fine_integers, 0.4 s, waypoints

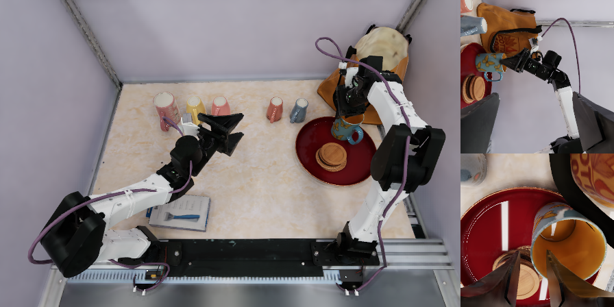R 455 -353 125, 46 5 -89, 9 -100 -1, 31. L 315 21 263, 85 -53 -1, 1 -1 100, 86. Camera -107 17 855, 49 4 -87, 1 -100 -4
45514,-35344,12520,-30220,-1290,-7425,3077,31507,2087,26320,14338,7916,7822,8624

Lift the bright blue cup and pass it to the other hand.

45444,-35648,9710,-30211,-1340,-7851,2975,31507,2087,26320,14338,7916,7822,8711
